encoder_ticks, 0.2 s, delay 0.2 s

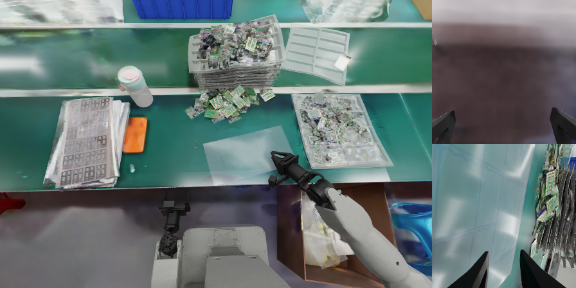R joints 5 -56 11 134 39 -10 44, 489 -188 45, 73 45 -51, 44 27 86, 29. L joints -44 2 3 -132 5 20 1, 364 236 -128, 93 -2 -38, -1 -100 3, 89. Camera 294 72 715, 35 -3 -94, -3 -100 2
2103,1416,2171,3575,2487,1933,2546,29,1549,2076,2078,551,2103,2275,2055,89

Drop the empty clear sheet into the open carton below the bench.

2117,1418,2177,3565,2494,1940,2526,30,1549,2076,2078,551,2103,2275,2055,89
